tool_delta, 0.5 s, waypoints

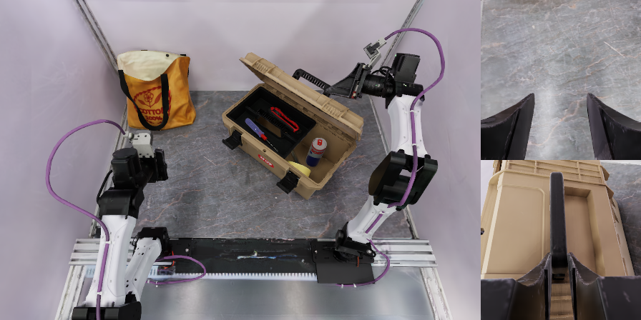R 270 626 601, -83 20 52, 50 69 52, 17. L -295 742 399, 0 55 84, 100 1 0, 56. Camera 954, -2 87 49, 100 3 0

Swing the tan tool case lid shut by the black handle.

R421455524479491435487 L500500500500500500501
